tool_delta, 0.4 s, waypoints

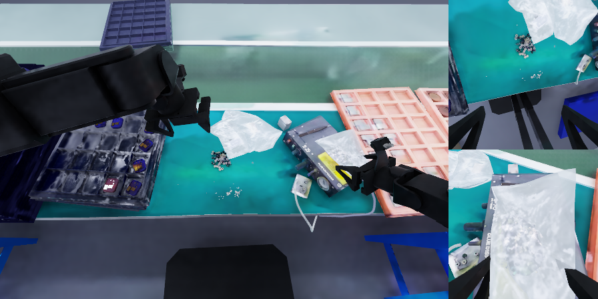R 356 512 249, -34 64 69, 89 -1 46, 63. L -79 374 268, 24 97 0, 97 -24 -4, 88. Base. Camera 603, 0 87 50, 100 -1 0

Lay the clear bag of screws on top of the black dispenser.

R488500507500500500490 L500500500500500500502 B500500500
